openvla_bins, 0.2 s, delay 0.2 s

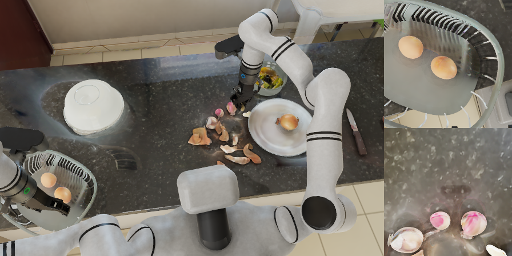R 161 -73 990, 0 52 85, 87 -42 25, 15. L -338 197 733, 0 52 86, 99 12 -7, 62. Camera 883, 0 -52 -85

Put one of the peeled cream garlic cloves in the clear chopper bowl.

144 114 136 138 135 141 0 128 128 128 128 128 128 255
